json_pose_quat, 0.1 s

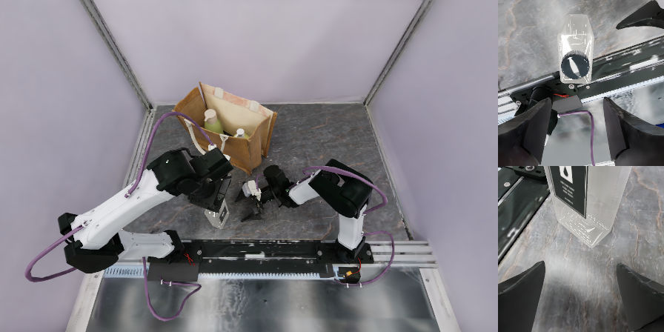R 156 70 38, -36 91 -22, 93 37 -1, 77. L 113 153 234, 25 -9 -96, -36 -93 0, 58. Camera -114 19 864, 49 2 -87, 0 -100 -2
{"right": {"position": [0.156, 0.070, 0.038], "rotation": [0.520, -0.441, -0.644, -0.347], "gripper": 0.077}, "left": {"position": [0.113, 0.153, 0.234], "rotation": [0.023, 0.974, -0.180, 0.135], "gripper": 0.058}}

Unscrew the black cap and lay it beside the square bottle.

{"right": {"position": [0.148, 0.080, 0.038], "rotation": [0.546, -0.417, -0.645, -0.336]}, "left": {"gripper": 0.059}}
